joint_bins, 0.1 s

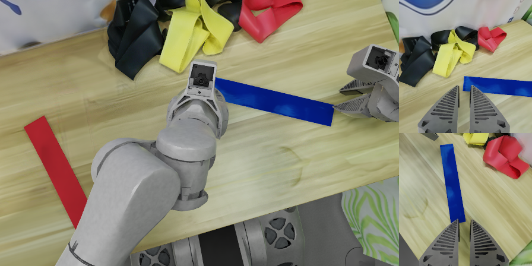R joints -20 -49 -66 -78 5 -58 69, 359 -302 64, 15 15 -98, 82 -57 4, 28. L joints 27 10 51 -65 -84 63 44, 431 -27 60, 47 -18 -86, -35 -94 0, 27. Base. Camera 242 20 763, 15 -3 -99, -20 -98 0

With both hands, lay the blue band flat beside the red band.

135 128 114 131 138 131 125 60 128 128 128 128 127 128 128 59 128 128 128
